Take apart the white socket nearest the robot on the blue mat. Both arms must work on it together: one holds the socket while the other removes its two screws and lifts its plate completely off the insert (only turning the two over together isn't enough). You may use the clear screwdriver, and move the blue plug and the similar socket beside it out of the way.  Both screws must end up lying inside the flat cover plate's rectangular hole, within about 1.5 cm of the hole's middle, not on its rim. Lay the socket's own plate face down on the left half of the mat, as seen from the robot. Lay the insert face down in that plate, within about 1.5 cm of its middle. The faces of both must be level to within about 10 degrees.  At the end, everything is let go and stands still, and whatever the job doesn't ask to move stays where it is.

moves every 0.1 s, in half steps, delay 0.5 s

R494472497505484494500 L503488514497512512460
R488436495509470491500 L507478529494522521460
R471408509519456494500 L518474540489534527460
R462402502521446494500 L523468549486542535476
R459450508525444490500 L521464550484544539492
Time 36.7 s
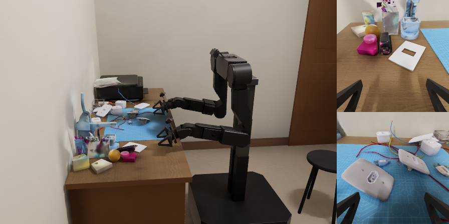C520 R475681756406532492490498600099e593683780 L486685640407534490489500599099e608683642

R461496506523444486500 L519466550484542537500
R461538506525446476500 L517476552484542535500
R459540508525446476500 L515480552484542537500
R455532510524446478500 L511484549482542536500
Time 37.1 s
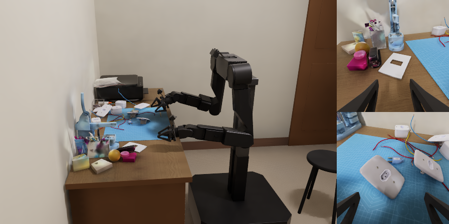C520 R474675752417545468462495593099e584678793 L487678648401514508509506599045e611682636

R455532512523448476500 L507480547484542537500
R455534512523450476500 L507488547484542537500
R455536510523450476500 L507496549484542539500
R467522511514474483500 L507498549484542537500
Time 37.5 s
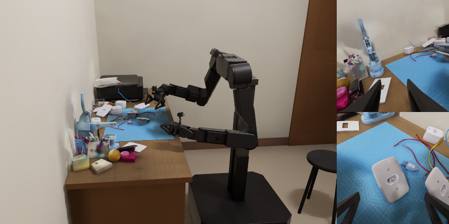C520 R469673750443559443424490565099e563664810 L493669661410485540536524590040e611677624

R476508500503500490500 L505498549484542537500
R504508484 L507496549484542539500
R504506484 L507496551484542539500
R504506484 L499498528490524521500
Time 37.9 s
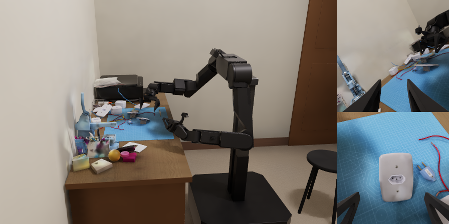C520 R464679750481575437403495524099e541649813 L497664672436467569552547571040e601673615

R504506484 L489502505
R503504486 L494506495
R503504494 L496506496
L496506496
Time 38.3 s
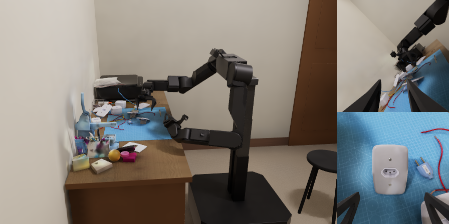C520 R460680753488579440402499519099e532642811 L501662684475462589554571546040e586670611

L498504496
L500504498
L500502498
hold
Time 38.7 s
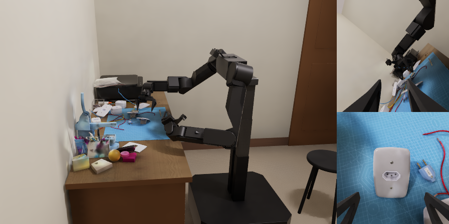C520 R460681751488578439402500518099e532642810 L501661687484464592552576539040e579668611

hold
hold
R499512492498500502500
R498522482498502502500
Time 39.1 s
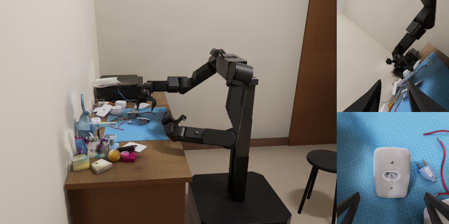C520 R460681751489578439402500518099e532642810 L500662686483464592552575540040e580668611

R501536468496504498500
R497536468
R496522479496502500500
R493516487
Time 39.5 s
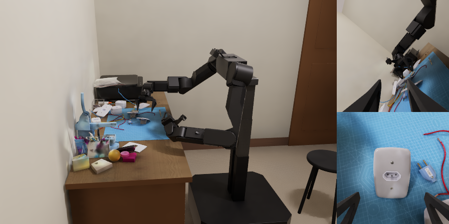C520 R460681750488578439402499518099e532643809 L500662686483464592552575540040e580668611

R491516493
R493516487
R495508489
R495506493e496492502
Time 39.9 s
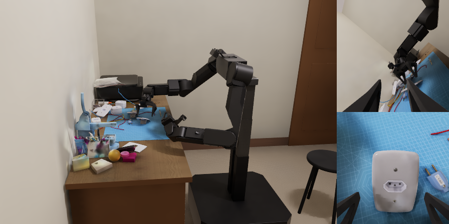C520 R461688744489578438402500518099e532647805 L500662686483464592552575540040e580668611

R494508497e496492504
R496510504
R490506503
R490506499
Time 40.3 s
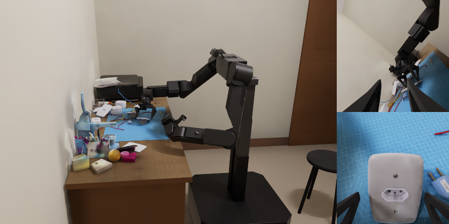C520 R460692741489577438402500519099e531648803 L500662686483464592552575540040e580668611

R492504495
R494498495
R494494499
R494492501
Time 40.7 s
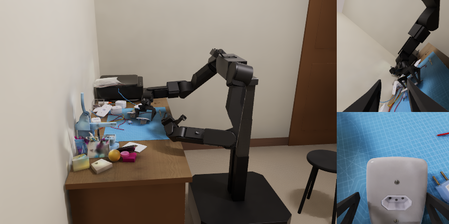C520 R460694740488577437402501519099e531648802 L500662686483464592552575540040e580668611

R492492501
R492492501
R494494501
R494494501
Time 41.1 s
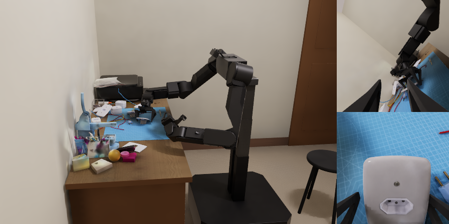C520 R460696739488577437402501520099e530649801 L500662686483464592552575540040e580668611

R494494501
R496496502
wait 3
R500500502500500500470
R500500502500500500470
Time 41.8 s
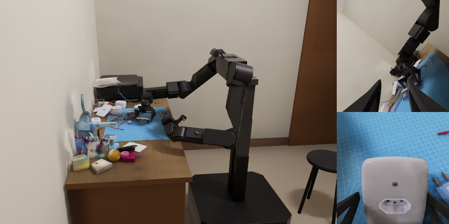C520 R460695739488577437402501520099e530648801 L500662686483464592552575540040e580668611

R500500502500500500484
R500500502500500500487
R500500502500500500487
R500500502500500500487
R500482502
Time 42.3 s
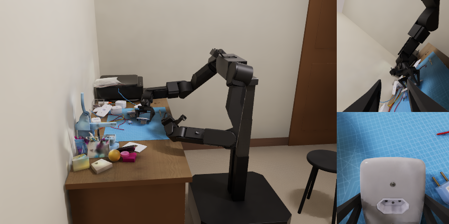C520 R459695739488577437402501520085e530648801 L500662686483464592552575540040e580668611

R500464502
R505436492494500499490
R508412485490498499490
R531418469481496490490
R551432453472494479490
R571454439469490473490
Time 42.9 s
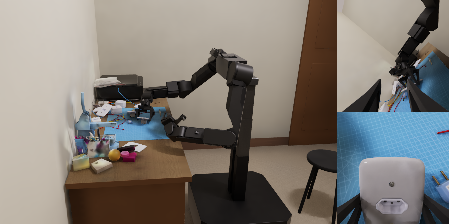C520 R460694739489577438402502520084e530648801 L500662686483464592552575540040e580668611

R579464432467490469490
R586472428465488466490
R586468426463488468490
R585462418463488470490
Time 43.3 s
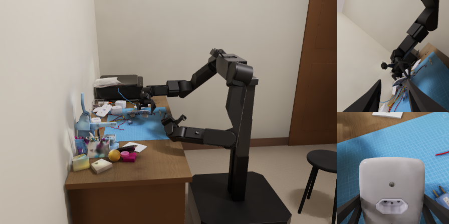C520 R463679732496568427403514519084e530648802 L500662686483464592552575540040e580668611

R591456411461488468490e522536478
R591454411459488468490e523540472
R593456417461486470490
R562474446476490481490
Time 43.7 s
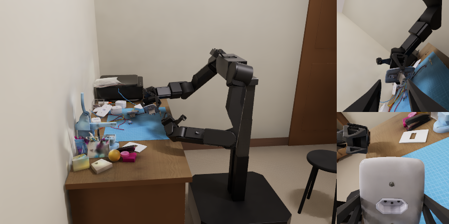C520 R476669720512546412409540508084e532650802 L500662686483464592552575540040e580668611

R535492475490494495490
R510494499
R506494503
R508494503
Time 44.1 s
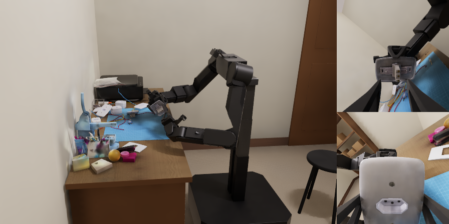C520 R490660704524517405420560490084e536656798 L500662686483464592552575540040e580668611

R506496503
R506498503
R504500502
hold
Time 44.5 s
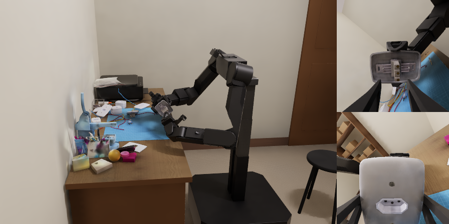C520 R496659698529510405424563484084e537660795 L500662686483464592552575540040e580668611

hold
hold
hold
L499498512502498498495
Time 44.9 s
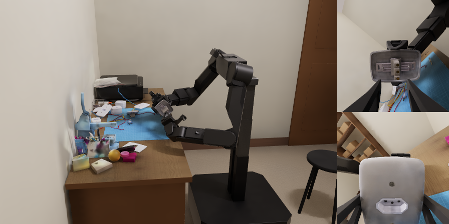C520 R496658698529509405424563483084e538660795 L500662686483464592552575540040e580668611

L498498522504498498495
L498492536506498501500
L499492546506498501500
L504492543506502501500
L505490535
L501490528
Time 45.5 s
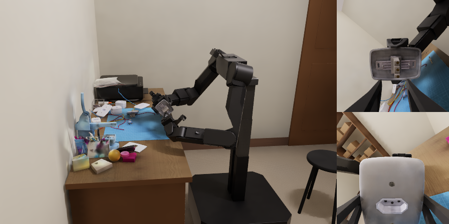C520 R496658698529509405424563483084e538660795 L500662686481464592552575540036e580669611

L501486530
L503488526
L504488524
L502486524
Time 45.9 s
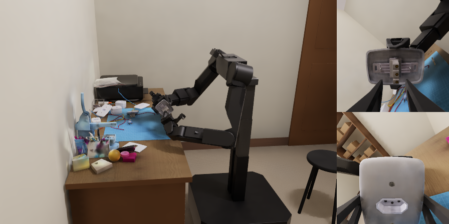C520 R496658698529509405424563483084e538660795 L499662691479462590552574543035e579670614

L501484528
L501484528
L502484522
L500486516
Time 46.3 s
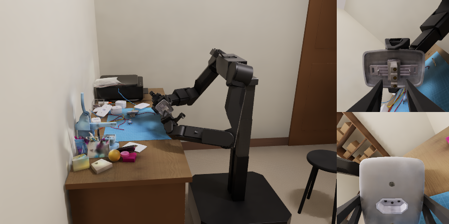C520 R497658698529509405424563483084e538660795 L498661693479462590552573543035e578671615

L501486514
L501488514
L501488514
L501488514
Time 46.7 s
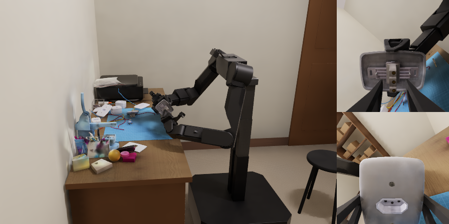C520 R497658698529509405424563483084e538660795 L498661696479462590553573543035e578671617

L501490510
L501496506
hold
hold
hold
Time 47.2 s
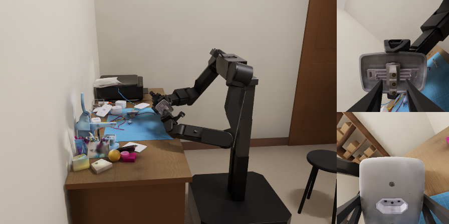C520 R497658698529509405424563483084e538660795 L498660696479462590552573543035e578672617

L500500500502500500465
L500500500502500500465
L500500500500500498481
L500502500500500498491
L500500498502500500491
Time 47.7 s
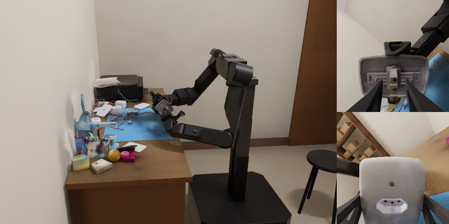C520 R497658698529509405424563483084e538660795 L498659697480461590552574543035e577672618

L500500498500500500491
hold
hold
hold
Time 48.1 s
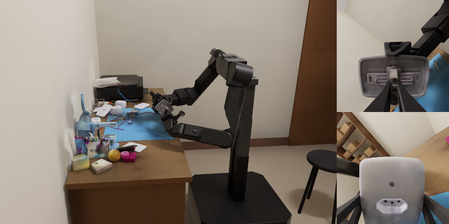C520 R497658699529509405424563483084e538660795 L498659698480461590552574543010e577672618

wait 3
R500500498500498500517
R500500498500498500517
R492500519500500500513
R486502541
R477504568506502505460
R466508593509506509460
R465508603513508531460 L494504497
R468512595519510552464 L496500496
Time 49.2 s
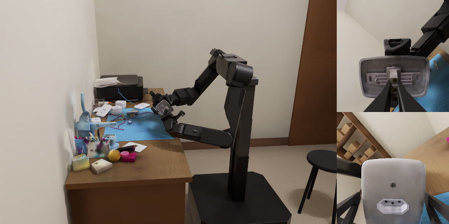C520 R497657699529507405425563481097e538660796 L498659698480461590552574543010e577672618

R475514584520512556480 L497494490507504493491
R480510578518512558494 L497490486512510485491
R490512579518510558500 L492488481514516477491
R496518580517508554500 L490482475517520472491
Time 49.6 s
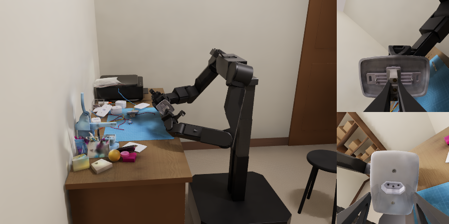C520 R495658710529510405421558482056e540657802 L499659699481461590553573542010e577672618

R494524598515508550500 L487482469515520471491
R489526613513508548500 L487486465515520471491
R486536621511508527500e539482548 L485488466517520472491
R484540617503508506500e527430591 L487488469517520472491
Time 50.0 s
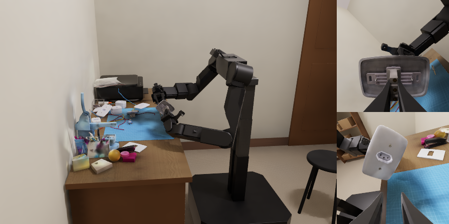C520 R490661727514534407402520493027e544655809 L499658697482457589561566544010e576672618

R490548640509502493500 L487488469515520469491
R492540640509500487500 L487488469515520469491
R488538619504498482500e471384563 L488494479508510485491
R489540613502498480500 L491502489
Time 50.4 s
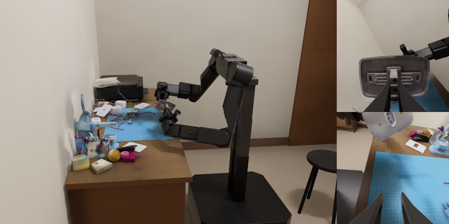C520 R490665745497544411402483495027e553657814 L498654693486448585581543540010e572669616

R494576616512498477500 L498504496
R492598598510500477500 L500502496
R499572554508502483500
R494532518505504490500 L500502496
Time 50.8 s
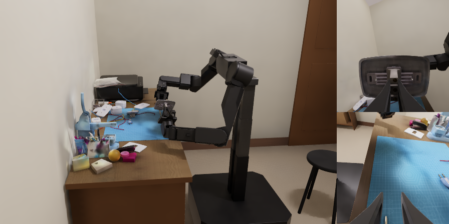C520 R488674768498544410401486495027e555641829 L497651688487440579593520530010e569667615

R493502493e488496495
R491500491
R494502495
R494504497
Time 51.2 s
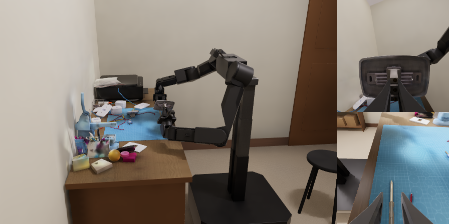C520 R488687788507547412400499492027e546625833 L496651687487440579593519530010e568667615

R494502495
R496500496
hold
hold
